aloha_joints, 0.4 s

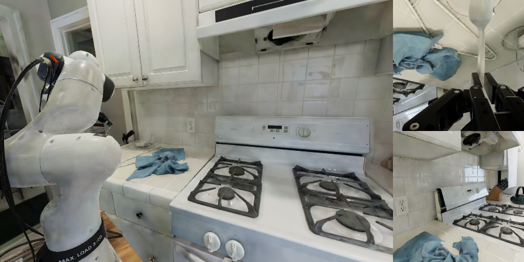R joints 50 42 42 -68 -63 78 121, 325 614 235, 56 -34 -76, 52 86 0, 8. Camera -41 -458 396, 72 66 -22, 67 -74 -4
[0.879, 0.726, 0.731, -1.191, -1.092, 1.370, 2.114, 0.10]

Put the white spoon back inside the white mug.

[0.844, 0.741, 0.719, -1.306, -1.096, 1.463, 2.190, 0.00]
